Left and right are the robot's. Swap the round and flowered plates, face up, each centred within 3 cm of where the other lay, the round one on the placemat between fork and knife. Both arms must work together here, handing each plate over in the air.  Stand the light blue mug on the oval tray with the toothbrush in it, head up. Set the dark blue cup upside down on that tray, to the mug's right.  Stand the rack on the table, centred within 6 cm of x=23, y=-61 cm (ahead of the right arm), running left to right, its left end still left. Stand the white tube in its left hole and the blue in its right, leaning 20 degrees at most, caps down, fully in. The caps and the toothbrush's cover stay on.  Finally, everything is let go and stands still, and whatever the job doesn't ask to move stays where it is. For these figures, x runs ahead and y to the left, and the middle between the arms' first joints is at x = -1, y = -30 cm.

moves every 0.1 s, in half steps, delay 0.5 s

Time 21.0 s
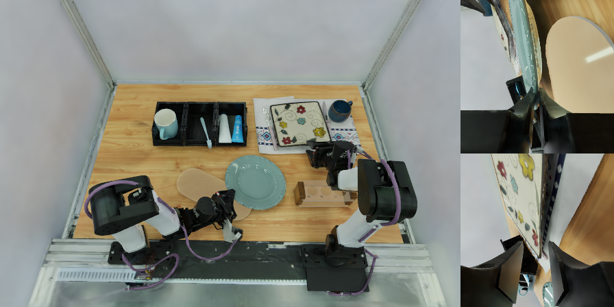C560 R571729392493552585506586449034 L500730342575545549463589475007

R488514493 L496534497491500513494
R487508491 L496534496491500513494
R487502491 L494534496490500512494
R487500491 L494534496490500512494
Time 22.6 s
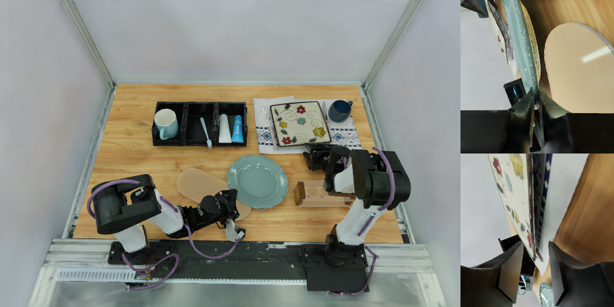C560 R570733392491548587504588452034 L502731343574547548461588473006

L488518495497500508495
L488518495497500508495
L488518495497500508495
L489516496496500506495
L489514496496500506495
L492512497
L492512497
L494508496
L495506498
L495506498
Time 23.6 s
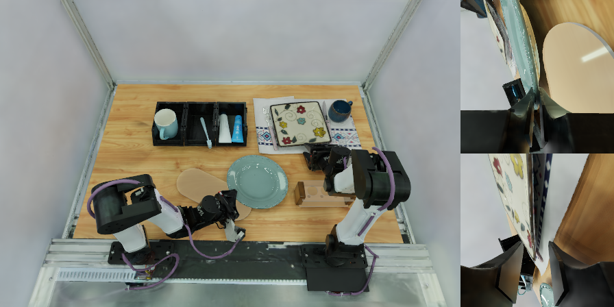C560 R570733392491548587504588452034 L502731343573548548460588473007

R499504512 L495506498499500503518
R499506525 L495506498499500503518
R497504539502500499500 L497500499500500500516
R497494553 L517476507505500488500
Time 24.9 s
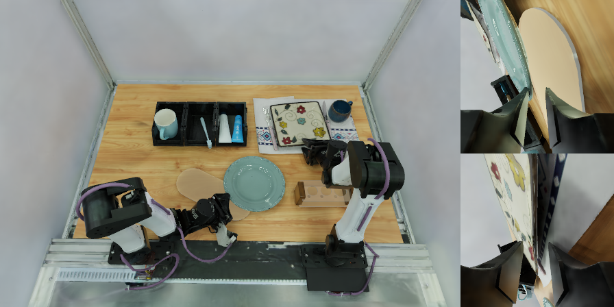C560 R569736399490549587504587451033 L493735338569556546454583469024

R500492509504500498467 L517372521512496483531
R503496505502500499479 L515390522510496484523
R503494505504500498494 L506398539514494482500
R503494505504500498493 L498406559515494481500
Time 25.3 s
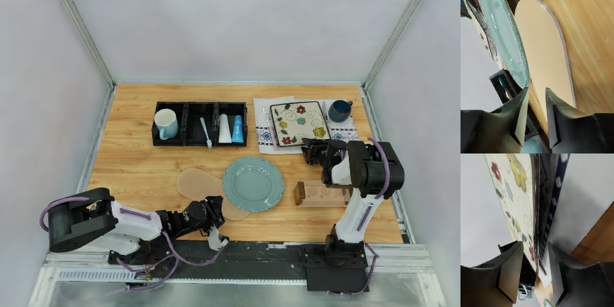C560 R569735399490548587505588452033 L488730336568558545452582468024

R503494505504500498493 L496396573520494477500
R503494505 L515394557521500474500
R503486505506500499493 L524382557526504472500
R502478504511500499493 L522380563528504471500
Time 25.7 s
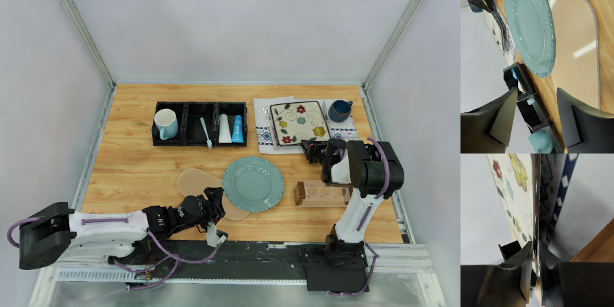C560 R569735400489548587505587452008 L487720337569556547454583468055

R502470504516500501493 L514372578531502469500
R502470504516500501493 L518378567530502470500
R501460502519500502493 L521372565534506470500
R501448502523500502493 L521368570536506469500
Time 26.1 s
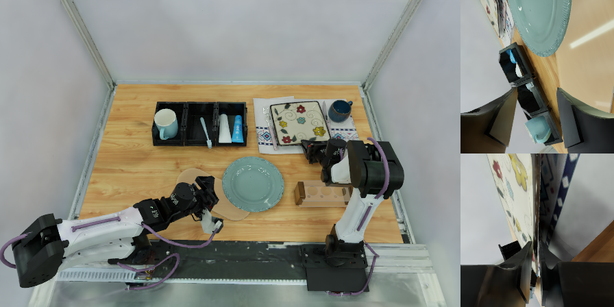C560 R569735400489548587505587452008 L481716345565556552458583464055

R501438502528500502493 L513360585538502468500
R499438503526500503493 L518368573539502470500
R498438505526500503493 L529376550538508472500
R500404509530498503493 L524366562541506471500
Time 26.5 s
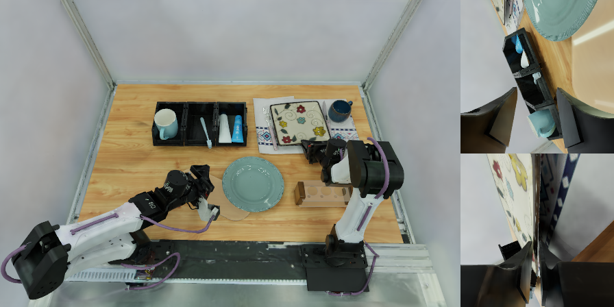C560 R569735400489548587505588452008 L477711353565552556463585463055

R500368509535500503493 L507350590545502469500
R501370511533500504493 L508350588544500472500
R499384512533500504493 L517362565543504474500
R500392509529500506493 L527370545543508479500
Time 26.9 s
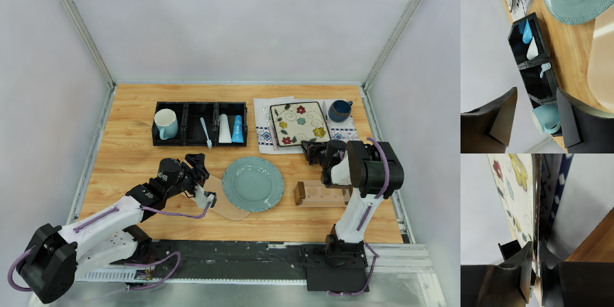C560 R569735399489548587505588453008 L474707361564548559468587463055

R499374512532500506493 L522376545543508479500
R501352515538500506493 L517376552541504480500
R501356520540500505493 L517380547542504481500
R495340527546498507493 L520384537540504482500
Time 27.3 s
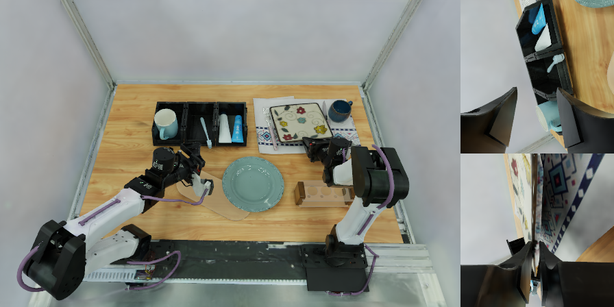C560 R569727399490544589506590456008 L470701370564543564475590465055

R495358527543498506493 L523390529539506485500
R490338529546496507493 L522392527539506485500
R490340534548496507493 L520394528538504486500
R492344538550496507493 L520394528538504486500
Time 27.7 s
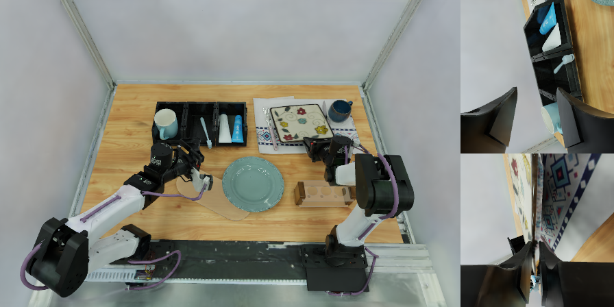C560 R569723397490546588506589454008 L471699373566540564477591466055

R494354538550496507493 L519402524536504487500
R493352535550496507493 L513424518530504488500
R492356533548496507493 L510450511521502492500
R490356534548496507493 L505466506514500493500
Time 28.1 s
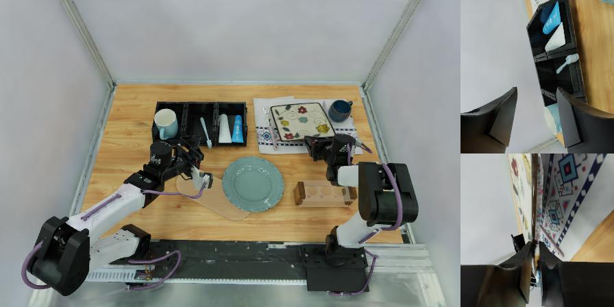C560 R568720395490548587506588453008 L471698373567538564477592468055

R492354538550496507493 L503476505511500495500
R492356538550496507493 L500484504507498496500
R494360537550496507493 L499494503
R466346535551488508493
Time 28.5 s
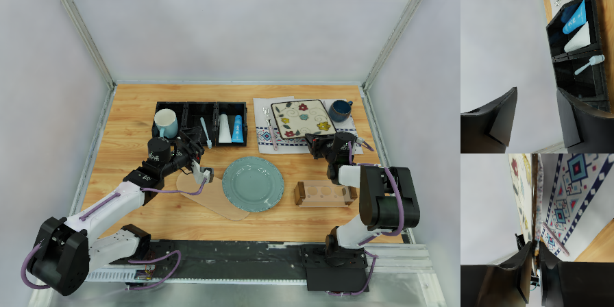C560 R568718396490547588506588453008 L473689376569529566481596479055

R466350535551488508493 L496506500
R443354528546480508493 L496508500
R436378518539476507493 L496508500
R418400509530472507493 L497508499
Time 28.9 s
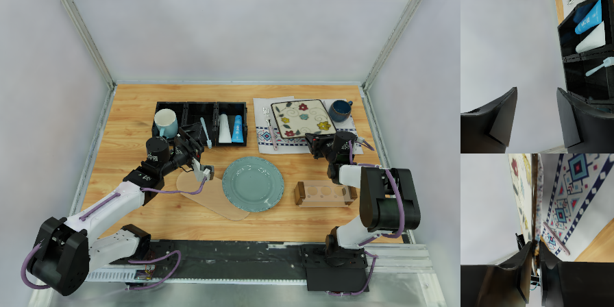C560 R568717396490547588506588453008 L474685376570523568483597484055

R405414502526468507493 L497508499
R404420500525466505493 L497508499
R402420495526464507493 L497508499
R403420494526464507493 L497508499
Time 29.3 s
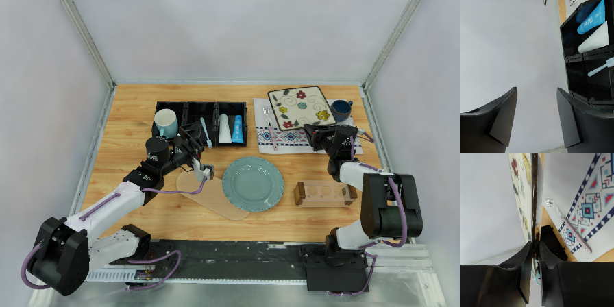C560 R563705399483537592507593464008 L474685377570523568483597485055

R408422494526468507493 L497508499
R405424489525466505493 L499508498
R403428483523464506493 L499508498
R409434483523466506493 L499508498
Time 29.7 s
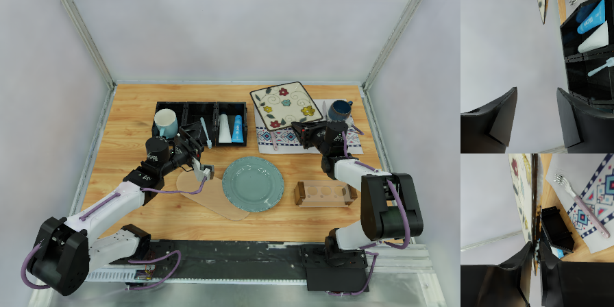C560 R550702398469536588510593465008 L474685377570523568483597485055

R412436481523466506493 L499506498
R421440481521470507493 L499506498
R432444484521474507493 L499504498
R443448488521478507493
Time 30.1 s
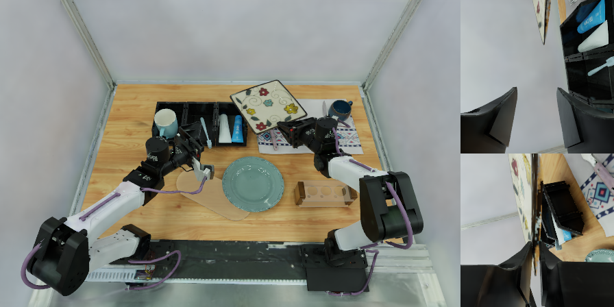C560 R536699395455535582514594468008 L473685377569523568483597484055

R452452493520480508493
R460454495519484506493
R464454500519486506493
R467456501519486506493
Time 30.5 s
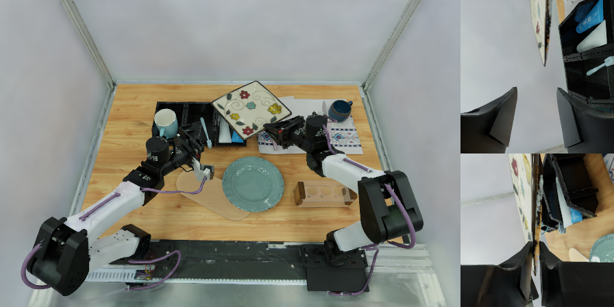C560 R525696390443533575517594471008 L473685377569524568483597484055

R467458501520486508493
R469458500520486508493
R466458499520486508493
R470458502520488508493
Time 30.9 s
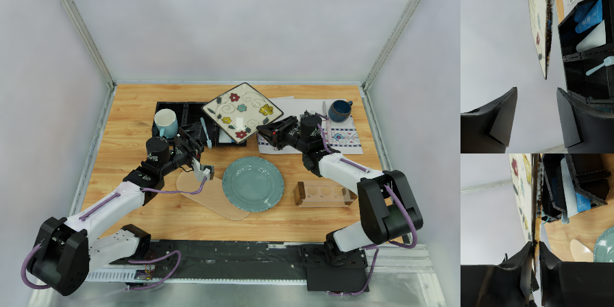C560 R520694388438533572519594473008 L473686376569524568483597483055

R475456503520490508493
R481458507520492508493
R484460508520494508493
R485460510520494508493
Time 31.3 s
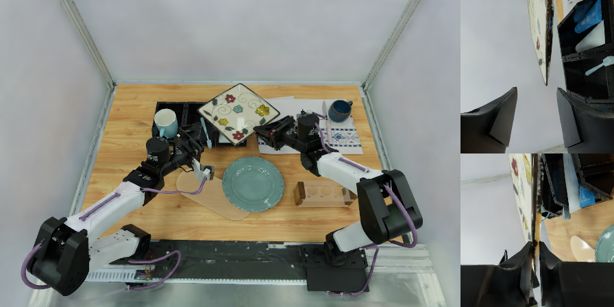C560 R517694386436533569520594473008 L473686376569524568483597483055

R485460510520494508493
R487460509520494508493
R488458508520496508493
R490460507519496506493
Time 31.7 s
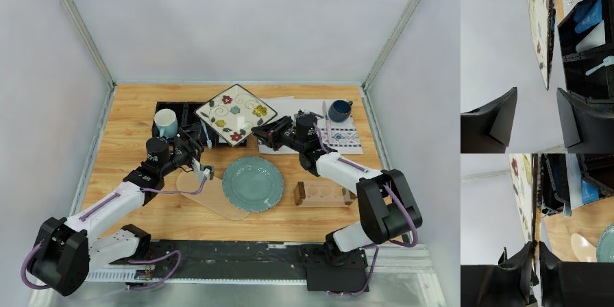C560 R516694386435533568520594474008 L473686376569524568483597483055

R493464508516498505493
R497472508512500505493
R501482506509502505493
R502492504
hold
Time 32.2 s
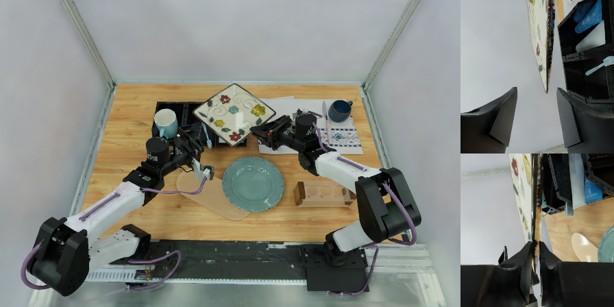C560 R514692386432529568519596478008 L473686376569524568483597483055

R503504501
R503506501
R503506501
R503506501
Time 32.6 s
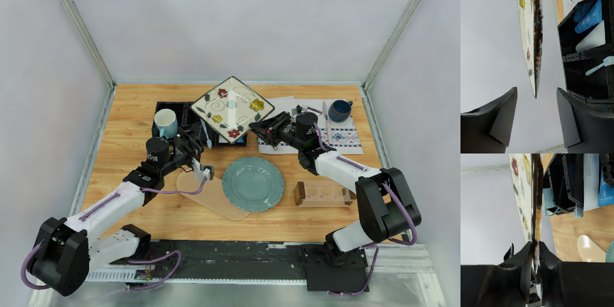C560 R514688387431524569517597483008 L473686376569524568483597483055

R503506501 L509498518501500502500
R503506501 L517494534503500505500
R503506501 L527494547503500505500
R502506499 L533480553508500503500
R502506499 L527466540513500500500
R501506497 L528460535515502499500
R501506497 L528460531515502499500
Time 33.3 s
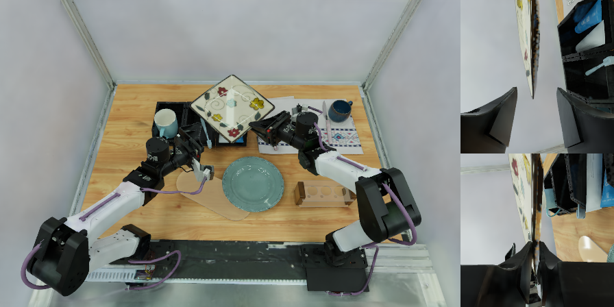C560 R514688387431524569517597483008 L474688377569526568482597481055

R501506497 L529460532515502499500
R501506497 L527464527514500497500
R501506497 L523466524514500497487
L524466526514500497487
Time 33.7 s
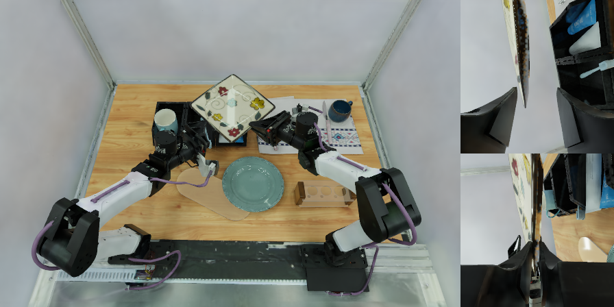C560 R514688387432524569517597483008 L476690382568530567480596478055

L525464528514502497490
L525464528513502498500
L523464524513502498500
L519464520513502498500
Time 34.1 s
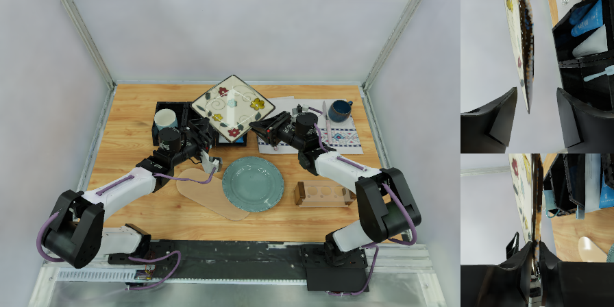C560 R514689387432524569517597482008 L479690385568529567480596479052

L516468514513500498500
L513468513513500498500
L513468513513500498500
L512470514510502497500
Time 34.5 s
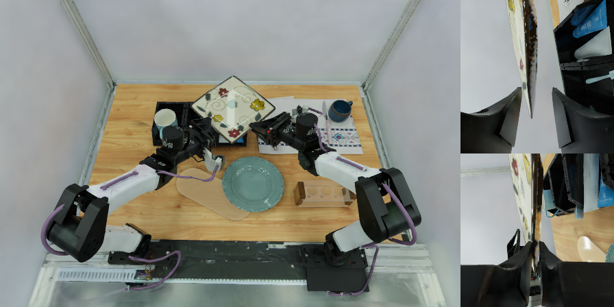C560 R514689387432525569517597482008 L481690387568529567480596480042

L510474511510502497500
L508480507508502498460
L504490503504500500460
L503496501503502501471
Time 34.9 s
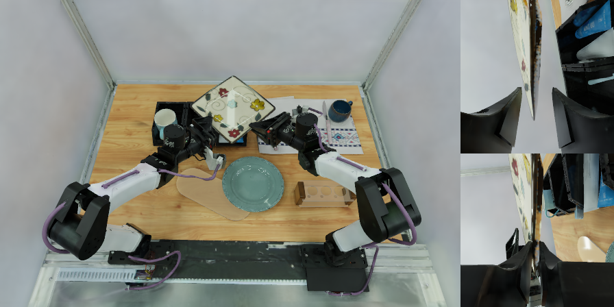C560 R514689387432525569517597482008 L481689387568528568480596481042

R500508496 L505488497504502498492
R500508496 L505488497504502498492
R500508496 L505488497503502496492
R500508496 L505488497
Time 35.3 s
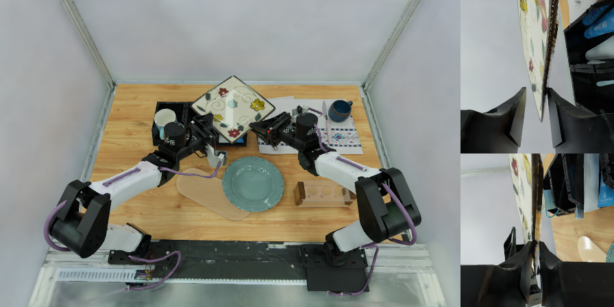C560 R514688388432523570515597483008 L482687389567526569480596483009

R500508496 L505488497
R500508496 L505488497
R500508496 L505488497
R500506496 L505490497
R500506496 L504490498
R500506496 L504490498
R500506496 L504490498
R500506496 L504490498
R500506496 L504490498
R500506496 L504490498
R498506496 L504490498
R498506496 L504490498
R499506498 L504490498
R499506498 L502490499
R499506498 L502490499
R499506498 L502490499
R499506498 L502490499
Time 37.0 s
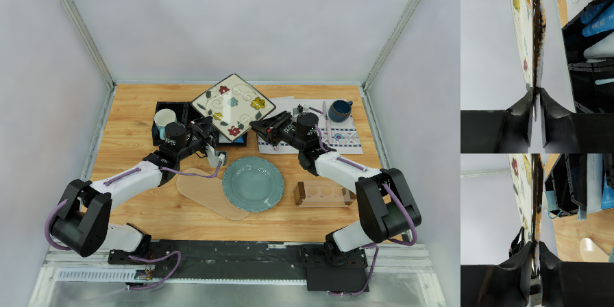C560 R514688387432523570516597483008 L482687389567526569480596483009

R499506498 L502490499
R499506498 L502492499
R499506498 L502492499
R499506498 L502492499
R499506498 L502492499
R499506498 L502492499
R499506498 L502492499
R499504498497498499533 L502492499
R497504499497498499533 L502492499
R500504500497500499529 L500492500
R506508508494508501500 L490492507505496502492
R511512513493512499500 L478492515506490504492
R511510513493512499500 L477492516506488504492
R510510511494510501500 L480492514506488504492
R507506510494508501500 L482494513504490504492
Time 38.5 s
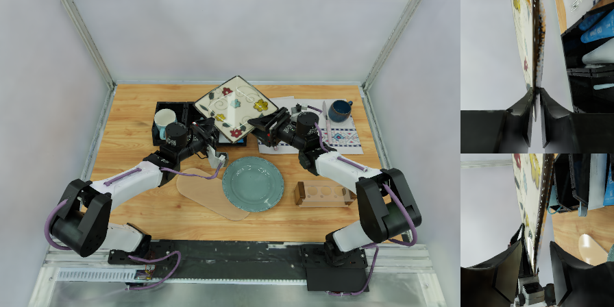C560 R513687386428522566517598487039 L485687387572526565481597483009

R506502508496506502500 L486494512504492503492
R521500488 L492496506
R536496469 L497496504
R558494451500504500515 L503496501
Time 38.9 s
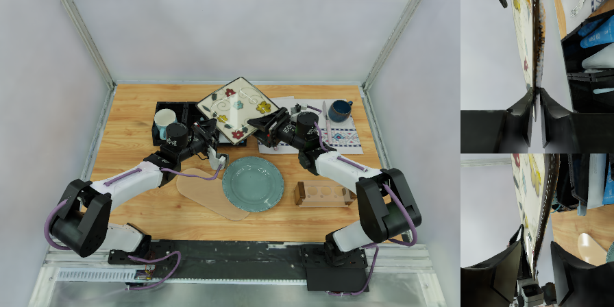C560 R513688386430524567518597485040 L485687387571526565481597483009

R575498440497504499515 L504496500
R567508451495502498511 L504498500
R569520468492506497500 L488496495500498500492
R574532483489512496500 L472498489500494500492
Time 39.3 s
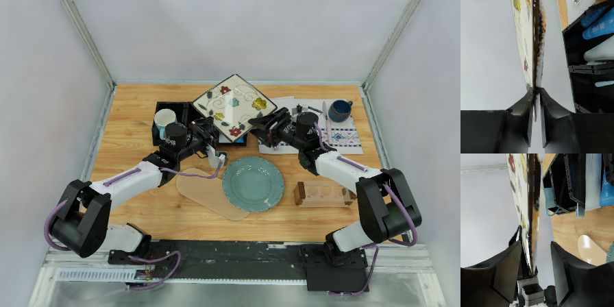C560 R514687386431524568517597483040 L483687389568526569480597483009

R588540492488518495500 L457498485499490498492
R567534491490512494500 L460508486498492501492
R565528492491512495500 L445522483494488501492
R570528492491512495500 L432534480490484503492
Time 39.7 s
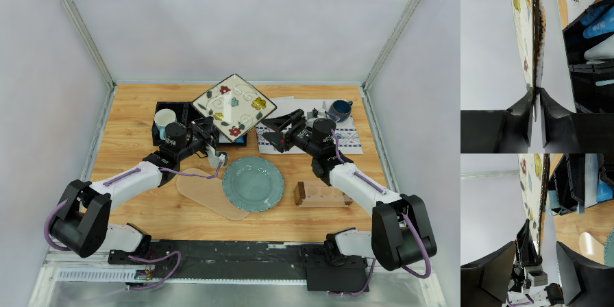C560 R525682380435521573515598485054 L483687389568526569480597484009

R587530495490518494500 L413540474488478504492
R568530493493514495500 L429536477488482504492
R560530490493512495500 L429532479487482502492
R561534492491512495500 L427538478487482502492
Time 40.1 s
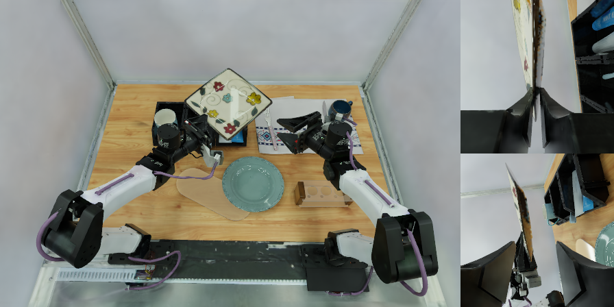C560 R537683381444524580513597480054 L477681387566520573483598488009

R578534495490516494500 L415546473483480502492
R564530493491512495500 L432552475483484502492
R547528490491508495500 L435552476480484501492
R530524489494504496500 L435554476480486501492
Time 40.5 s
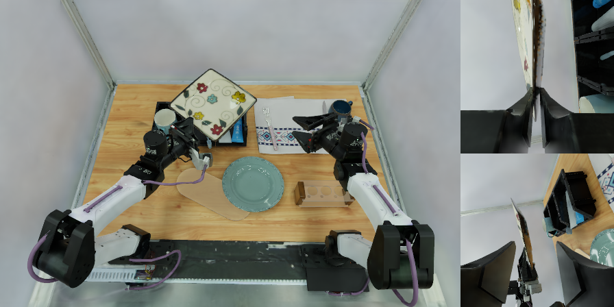C560 R549683383455525586511597478054 L465680384558519579485598488009

R534520492496504496500 L424558473479484499492
R528518493 L435556476480486501492
R516516492 L436558478479484499492
R503514492498494496500 L438560479479488499492
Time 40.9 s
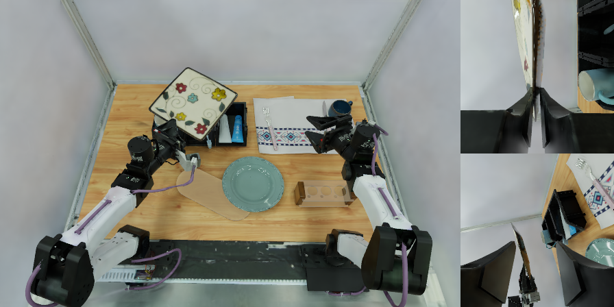C560 R561684384465528589509596473054 L452679381548517586487598488009

R497514490498492496500 L429564477479486497492
R497514490499494498500 L442562482479490497492
R498512492499494498500 L440562483479488497492
R498512492 L443562484480492496492
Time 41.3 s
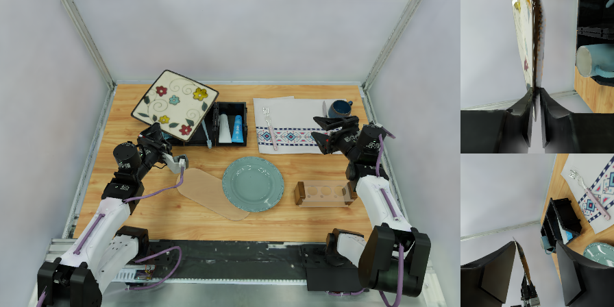C560 R566685384470530591509595471054 L439680378538516591489599487009

R499512494 L437566480480492496492
R497512495 L447564484480494496492
R498508496 L446564486482492495492
L449564487481494494492
